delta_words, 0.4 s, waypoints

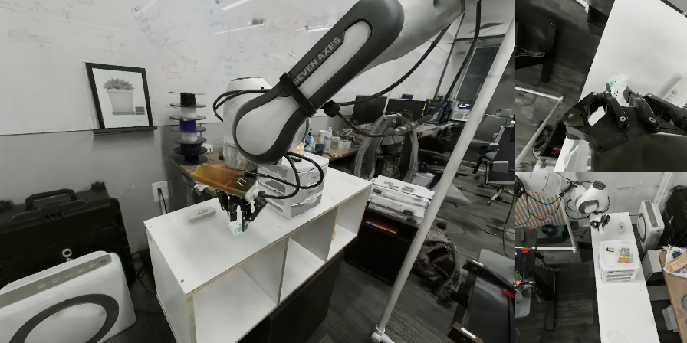R -28 334 447, -2 100 0, -88 -2 48, 32. Camera 687, 2 38 92, 100 -6 0

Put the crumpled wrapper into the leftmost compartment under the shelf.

R right 10 up 13 near 7 tipright 1 close 31
